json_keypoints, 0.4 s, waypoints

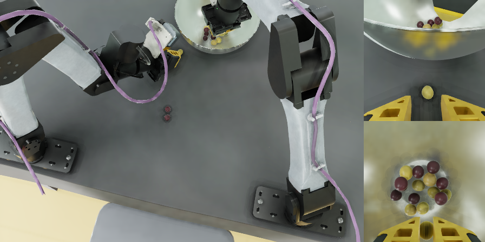R 398 -54 48, 10 6 -99, 55 -84 0, 7. L 318 54 37, 68 -55 -48, -63 -78 -1, 23. Camera -157 -78 858, 34 7 -94, 23 -97 0
{"right": {"points": [385.9, -61.9, 166.8, 390.3, -42.8, 47.6, 405.4, -65.8, 47.7]}, "left": {"points": [236.1, 119.5, 94.7, 304.5, 36.8, 36.7, 331.8, 70.7, 36.9]}}

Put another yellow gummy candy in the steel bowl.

{"right": {"points": [385.5, -62.0, 175.2, 387.3, -35.1, 56.2, 411.5, -71.9, 56.4]}, "left": {"points": [241.1, 112.8, 86.7, 307.9, 30.4, 26.4, 335.7, 64.4, 26.7]}}
